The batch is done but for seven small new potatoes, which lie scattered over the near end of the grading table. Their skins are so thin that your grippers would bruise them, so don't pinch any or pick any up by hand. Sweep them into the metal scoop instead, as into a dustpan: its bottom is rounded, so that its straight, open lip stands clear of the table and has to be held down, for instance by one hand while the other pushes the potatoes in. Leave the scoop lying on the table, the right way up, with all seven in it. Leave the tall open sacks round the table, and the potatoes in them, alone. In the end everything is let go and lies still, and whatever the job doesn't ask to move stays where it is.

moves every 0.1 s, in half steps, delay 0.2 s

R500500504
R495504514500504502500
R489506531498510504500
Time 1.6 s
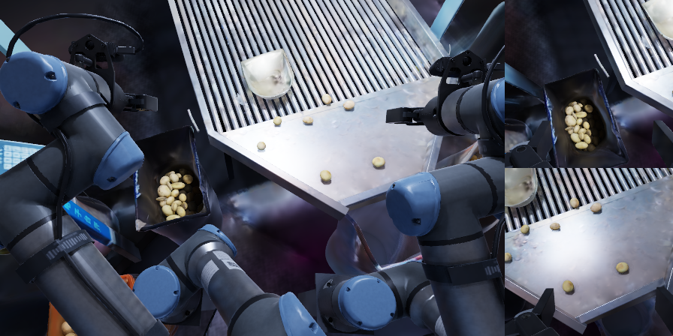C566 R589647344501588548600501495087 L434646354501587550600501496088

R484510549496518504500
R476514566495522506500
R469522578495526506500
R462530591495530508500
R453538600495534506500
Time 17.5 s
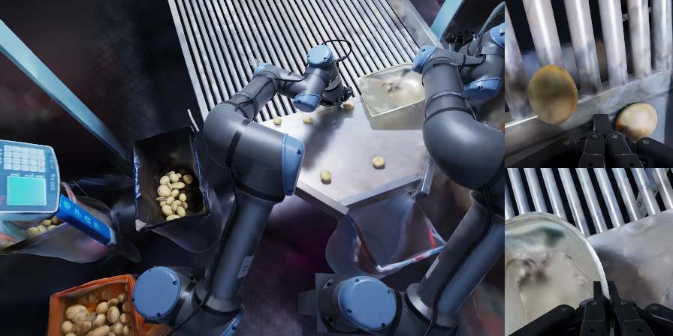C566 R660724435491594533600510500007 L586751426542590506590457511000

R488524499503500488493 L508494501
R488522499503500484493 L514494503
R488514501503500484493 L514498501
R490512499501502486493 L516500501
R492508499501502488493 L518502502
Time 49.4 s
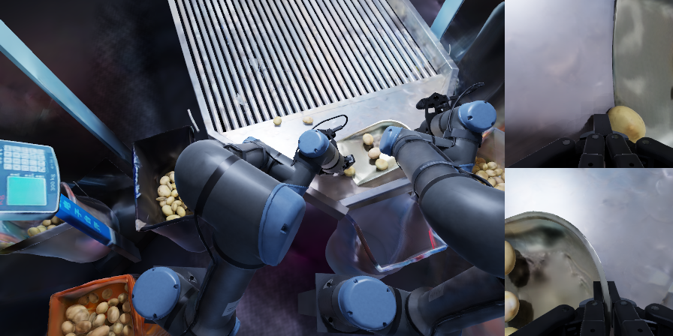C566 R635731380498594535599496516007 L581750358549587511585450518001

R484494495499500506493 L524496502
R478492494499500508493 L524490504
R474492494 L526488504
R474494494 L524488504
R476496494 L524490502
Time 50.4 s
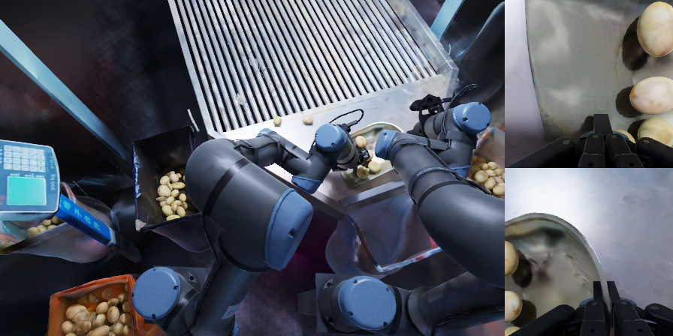C566 R628730378495594534599500516007 L591746360549587511585450518001

R500496502500500502493 L496482500
L494484499
R500498500500500504493 L492484499
L492488497
R500494500498500504493 L488484497
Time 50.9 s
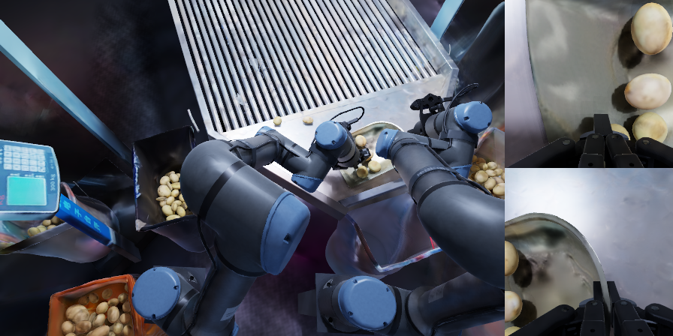C566 R628730378494594534599500516007 L590743360549587511585450518001

R500488500497500506493 L484480495
R500482500497500508493 L482476494
R500480500499500506493 L482476494
R500486500 L488484497
R500492500 L494492499
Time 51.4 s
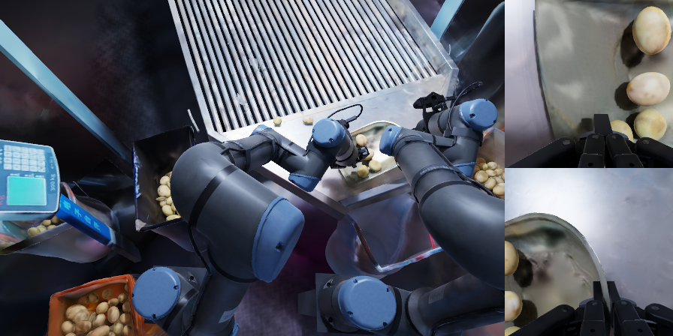C566 R628728378490594533599504516007 L587738359549587511585450518001

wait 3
L495500506
L488502525500504504500
L473502552501510506500
L461504581501516508500
L443506599501520510500
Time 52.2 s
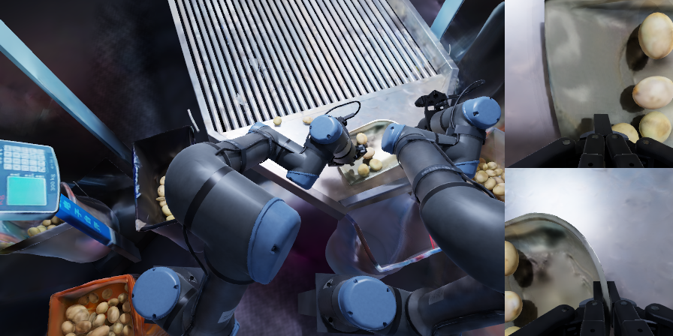C566 R628727378490594533599505516007 L585737361548587510586451517001

L430504612499522510500
L415500619499526510500
L405498620499528508500
L397494617499528506500
L394494607498526502500
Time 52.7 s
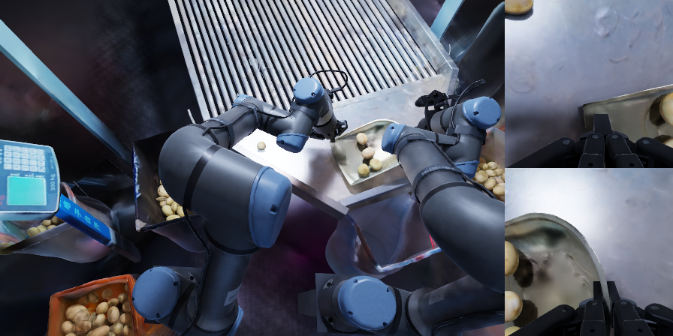C566 R628727378490594533599505516007 L570737385542591502591458501001

L395490597498524500500
L402490582498522500500
L416490567498518500500
L435492548498514498500
L459496529498510498500
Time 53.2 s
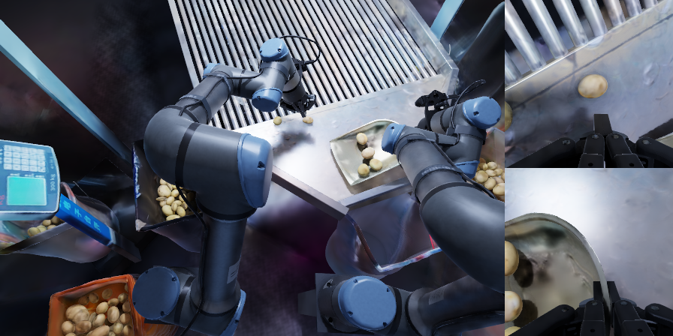C566 R628727378490594533599505516007 L547734407541591493590459484001

L483500513
L496502502
hold
hold
hold
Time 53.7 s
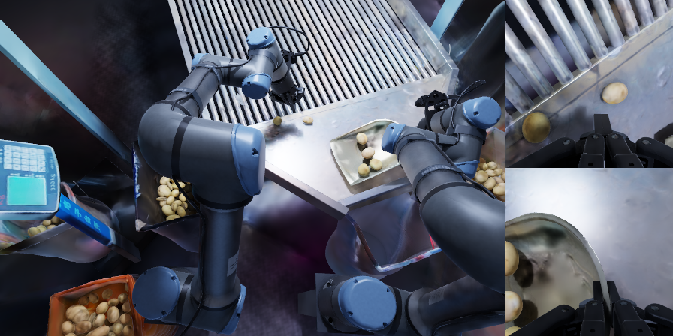C566 R628727378490594533599505516007 L540733412541591490588458479001

hold
R496502502500504502493
R492502503500508502493
R485504507500516502493 L504512500
R479508508500518500493 L508522501
R477508508500520502493 L514530501
R477508508500520502493 L516530499
R479506508500522502493 L514530499
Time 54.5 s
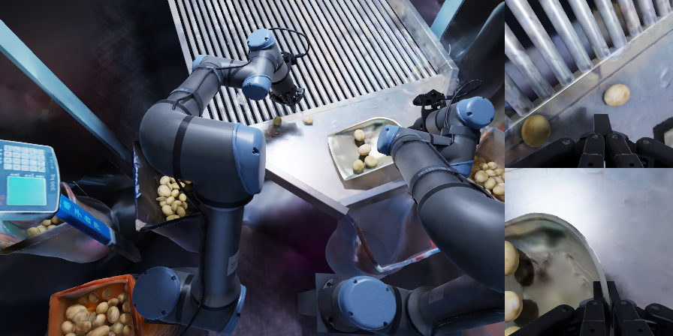C566 R625727380492594534600506507007 L540736413541591490588458479001

R479506508500522502493 L514530499
R479506508500520502493 L514530499
R477508508500520502493 L516528499
R477508508500520502493 L514528499
R477506508500520502493 L514528499
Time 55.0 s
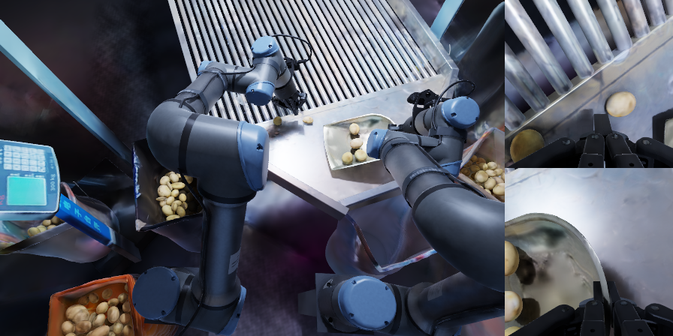C566 R621728381496594535599508491007 L543742413541591490588458479001

R479506508499520494493 L512530499
R479506508497520488493 L510532499
R479508508497522484493 L514528497
R479506508499522486493 L518522496
R483506507499518486493 L525514492
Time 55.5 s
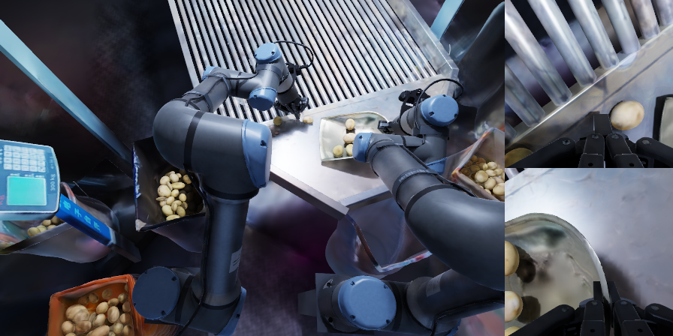C566 R616730383505594534597504475007 L546748413541591490588458479001

R487504507499512488493 L527506494
R494504501499506492493 L531502495
R496504500 L530502497
R498504498 L531502495
L529502495
